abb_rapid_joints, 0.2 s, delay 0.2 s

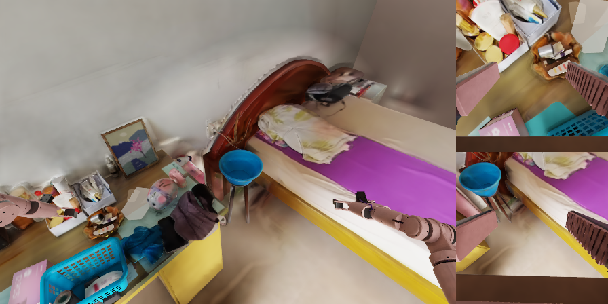R joints -101 83 116 -96 31 45 -15, 577 -460 142, 73 0 -68, 0 -100 0, 81. L joints -78 -62 89 -108 -21 69 -26, 509 610 177, 44 8 -89, 5 -100 -7, 81. Torso joints 270. Base. Camera 58 -1 869, 75 0 -66, -1 -100 -1
T_ROB_R: MoveAbsJ [-101.4,82.9,115.6,-96.5,31.3,44.8,-15.0], vmax, fine, tool0;
T_ROB_R: g_MoveTo 81.4;
T_ROB_L: MoveAbsJ [-78.1,-62.3,89.2,-108.2,-20.9,69.1,-26.3], vmax, fine, tool0;
T_ROB_L: g_MoveTo 80.8;
Set_torso [269.9];
Set_base [0.0,0.0,0.0];

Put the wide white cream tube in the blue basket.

T_ROB_L: MoveAbsJ [-87.2,-71.8,87.7,-92.2,1.1,59.8,-46.0], vmax, fine, tool0;
T_ROB_L: g_MoveTo 81.3;
